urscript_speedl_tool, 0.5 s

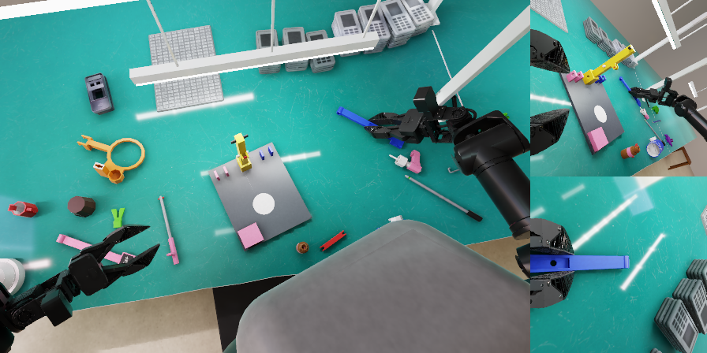R 322 850 405, -63 69 35, 49 0 87, 20. L -265 709 53, 80 27 54, 37 48 -79, 45. Camera 861, 0 96 27, 100 0 0

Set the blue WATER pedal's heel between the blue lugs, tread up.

speedl(in_tool([0.040, -0.002, -0.038, 0.00, 0.00, 0.00]), a=5) # right
rq_move(255) # right
speedl(in_tool([0.000, 0.000, 0.000, 0.00, 0.00, 0.00]), a=5) # left
rq_move(128) # left
